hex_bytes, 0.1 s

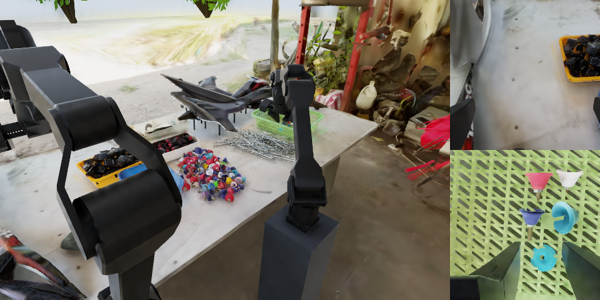R 248 470 1097, 21 90 39, 77 9 -63, 30. L -367 237 483, -52 65 55, 73 0 68, 86. Camera 518, 0 48 87, 100 0 0

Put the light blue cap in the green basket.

800800800800800800A49800800800800800800000
